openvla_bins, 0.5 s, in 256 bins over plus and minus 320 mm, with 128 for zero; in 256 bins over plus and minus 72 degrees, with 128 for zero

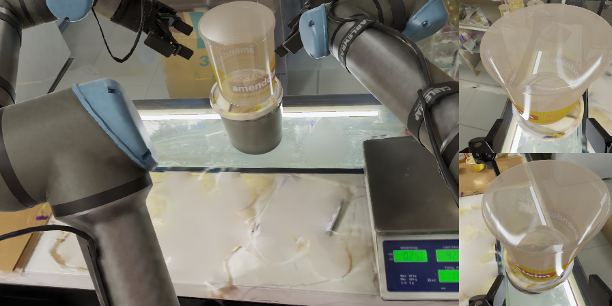R 113 -230 955, -54 35 77, 37 -72 59, 88. L -82 -237 1010, 81 36 46, 6 73 -68, 87. Camera 841, -16 -67 -72

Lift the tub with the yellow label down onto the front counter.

122 130 133 128 128 128 255 135 130 130 128 128 128 254
